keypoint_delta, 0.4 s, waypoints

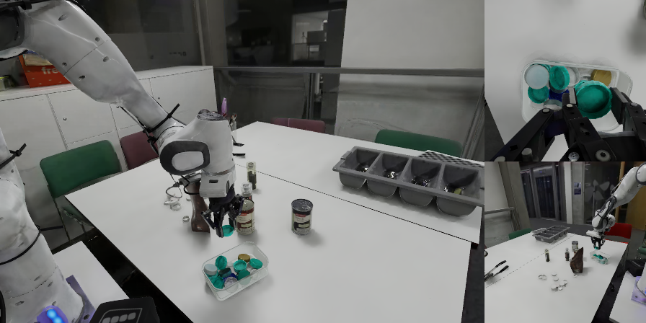R -75 495 604, 2 100 2, 78 -3 62, 39. Camera 636, -2 42 91, 100 6 0

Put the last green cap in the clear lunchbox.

R543550503524498520464502468
